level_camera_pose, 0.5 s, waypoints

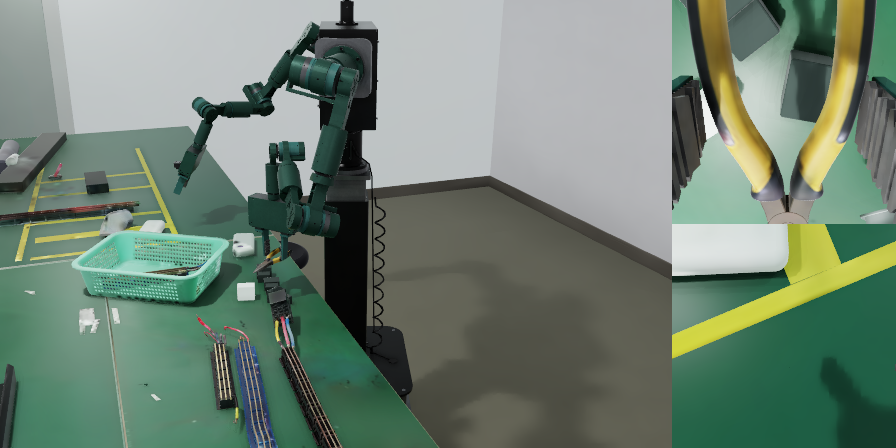R -566 744 2435, -43 90 3, 4 -1 100, 79. L -175 766 1859, -1 100 -1, 87 0 -49, 52. Base. Camera 907, 0 34 94, 100 0 0
R359686859457590503504499600079 L456692715499600499587500451052 B500500500

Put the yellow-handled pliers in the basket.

R359686859457590503504499600080 L453692715500600499584499445039 B500499499
